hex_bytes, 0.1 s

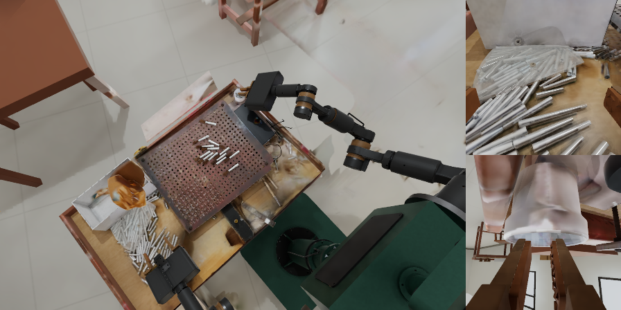R 34 943 507, -72 62 31, -40 1 -92, 11. L -249 940 -57, -62 36 70, 76 3 65, 72. Camera 1016, 0 96 26, 100 0 0

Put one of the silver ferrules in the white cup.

84188170D7697ED7CADCC800800800800800800001
